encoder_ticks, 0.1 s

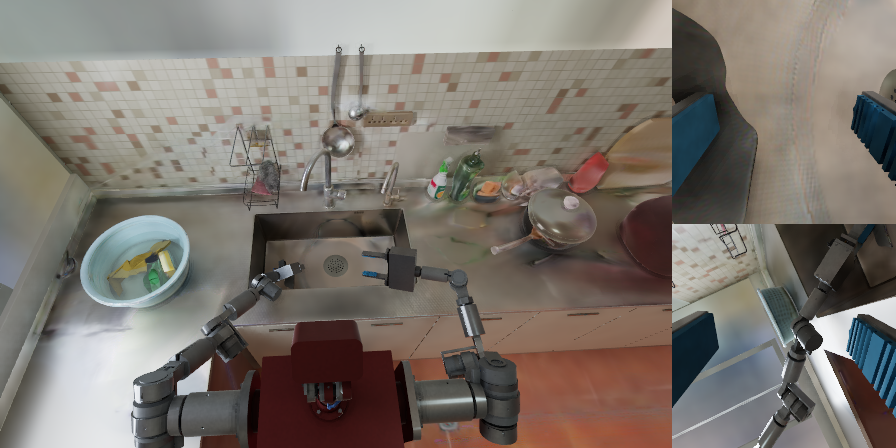R joints 127 -79 78 65 -91 68 40, 457 -143 345, 31 93 -21, -44 -5 -89, 74. L joints -125 -100 142 -26 -21 20 -53, 598 133 41, 52 -35 -78, 11 -88 46, 74. Camera -97 -2 1413, 56 -3 -83, -5 -100 1
3496,1150,2931,2785,1014,2822,2499,74,625,905,3658,1757,1806,2274,1449,74

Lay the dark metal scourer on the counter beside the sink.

3496,1150,2931,2785,1014,2822,2499,74,639,934,3664,1673,1830,2322,1415,73
